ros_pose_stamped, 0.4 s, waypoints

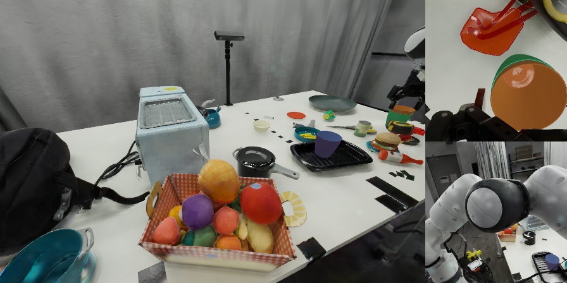R 435 -593 89, 0 0 -100, 81 59 0, 88. Camera 398 525 403, 67 -52 -53, -63 -78 -3
pose: {position: {x: 0.4350, y: -0.5930, z: 0.0891}, orientation: {x: -0.454, y: -0.891, z: 0.001, w: 0.000}}
gripper: {position: 0.0875}

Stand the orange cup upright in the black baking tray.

pose: {position: {x: 0.4347, y: -0.5911, z: 0.0903}, orientation: {x: -0.450, y: -0.893, z: 0.000, w: 0.002}}
gripper: {position: 0.0836}
